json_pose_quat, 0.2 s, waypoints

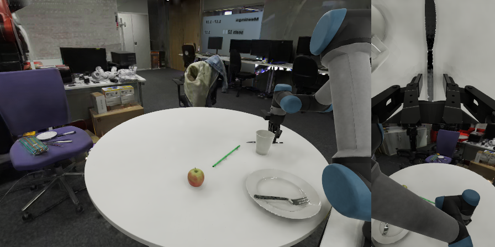R 485 -427 25, 0 0 -100, 66 -75 0, 34. Camera 174 611 562, 62 -66 -42, -73 -69 0
{"arm": {"position": [0.485, -0.427, 0.025], "rotation": [0.001, -0.935, -0.354, 0.001], "gripper": 0.034}}

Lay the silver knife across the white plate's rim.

{"arm": {"position": [0.485, -0.424, 0.022], "rotation": [0.003, -0.935, -0.353, 0.001]}}
